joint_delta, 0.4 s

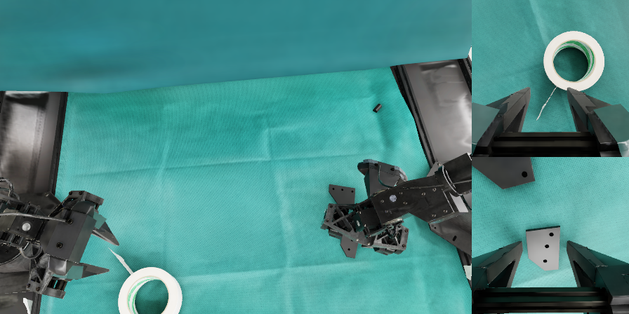R joints 7 2 49 1 39 123, -45 -212 13, 0 0 -100, -41 -91 0, 46. L joints -19 -45 57 0 44 0, -74 239 173, -17 -53 -83, -95 31 0, 37. Camera -195 28 780, 42 -1 -91, -8 -100 -2

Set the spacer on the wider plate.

R493484498500520494501 L500500500500500500501
